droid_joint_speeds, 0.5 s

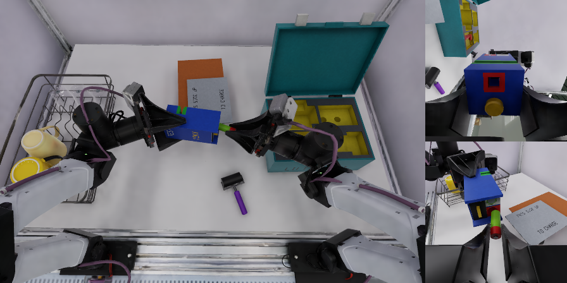R joints 25 76 25 57 -41 7, 273 -44 215, 39 92 8, 92 -39 -6, 17. L joints -14 79 29 46 53 -87, 274 75 224, 39 -92 -4, 3 -3 100, 60. Camera -1 0 728, 43 0 -90, 1 -100 0

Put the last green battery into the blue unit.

[0.03, 0.02, 0.02, 0.01, -0.01, 0.01, 0.98, 0.01, 0.00, 0.00, 0.00, 0.00, 0.00, 0.54]
